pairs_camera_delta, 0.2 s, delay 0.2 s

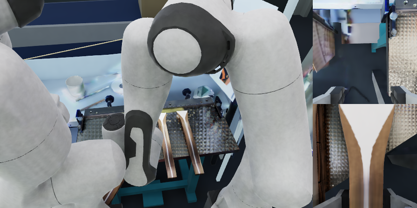R -116 250 806, 0 71 70, 92 28 -29, 32. L -399 92 768, 0 71 70, 99 -9 9, 56. Camera 744, 0 -72 -70

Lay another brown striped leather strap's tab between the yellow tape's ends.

R: position x=+8 y=-52 z=-29 rotation rx=+0.0 ry=-1.0 rz=-0.7 grip=-11 | L: position x=+0 y=+0 z=+0 grip=+1
